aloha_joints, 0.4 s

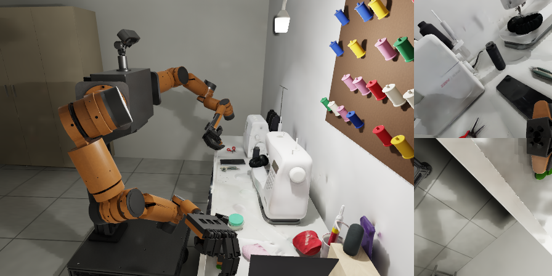R joints 111 -86 32 46 -51 -115 -74, 435 -579 23, 1 -31 -95, -4 95 -31, 71, tips -95 -71 151, -117 -142 154, -94 -162 152, -38 -90 42, -19 -109 34. L joints -106 -37 -66 97 -120 -67 -45, 392 262 125, 67 3 -74, 5 -100 0, 44, tips -97 76 147, -100 121 152, -75 138 149, -37 91 42, -19 109 34. Camera 456 -1215 715, -10 93 -34, 99 10 0
[-1.843, -0.651, -1.157, 1.686, -2.099, -1.163, -0.788, 0.29, -0.097, 0.076, 0.147, -0.100, 0.121, 0.152, -0.075, 0.138, 0.149, -0.037, 0.091, 0.042, -0.019, 0.109, 0.034, 1.936, -1.509, 0.557, 0.808, -0.888, -2.012, -1.293, 0.47, -0.095, -0.071, 0.151, -0.117, -0.142, 0.154, -0.094, -0.162, 0.152, -0.038, -0.090, 0.042, -0.019, -0.109, 0.034]

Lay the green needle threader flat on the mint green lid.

[-1.843, -0.651, -1.157, 1.686, -2.099, -1.163, -0.788, 0.29, -0.097, 0.077, 0.147, -0.100, 0.122, 0.152, -0.076, 0.138, 0.149, -0.037, 0.091, 0.043, -0.019, 0.109, 0.034, 1.905, -1.459, 0.575, 0.845, -0.890, -1.992, -1.283, 0.47, -0.095, -0.071, 0.151, -0.117, -0.142, 0.153, -0.094, -0.162, 0.152, -0.038, -0.091, 0.042, -0.019, -0.109, 0.035]
